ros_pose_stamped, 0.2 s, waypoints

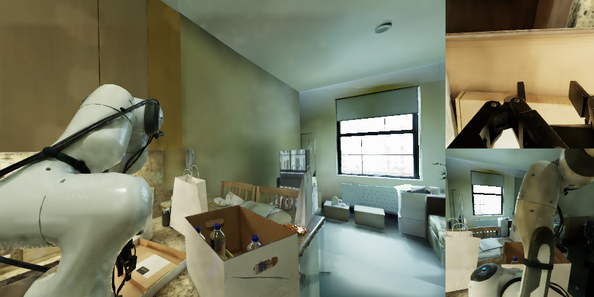R 260 411 56, -1 -1 -100, -13 99 -1, 53. Camera -80 -375 574, 80 60 0, 60 -80 -2
pose: {position: {x: 0.2598, y: 0.4110, z: 0.0557}, orientation: {x: 0.064, y: -0.998, z: 0.004, w: 0.004}}
gripper: {position: 0.0527}

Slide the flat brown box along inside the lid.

pose: {position: {x: 0.2594, y: 0.4120, z: 0.0249}, orientation: {x: 0.072, y: -0.997, z: 0.004, w: 0.001}}
gripper: {position: 0.0533}
